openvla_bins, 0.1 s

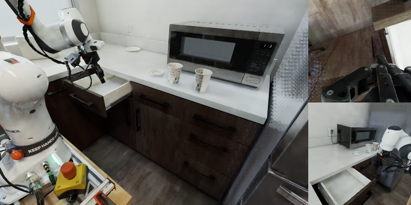R -281 -119 829, 22 76 61, -57 -41 71, 0. Camera 405, 2 -84 -55

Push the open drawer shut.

117 129 130 129 133 131 0
